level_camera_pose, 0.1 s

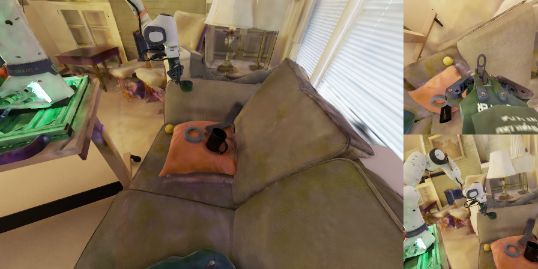R -157 400 951, 5 100 4, 57 -6 82, 21. Camera 685, 1 68 74, 100 -1 0
R461600488505600504557494582021

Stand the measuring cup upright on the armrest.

R460596496503600503556496583000
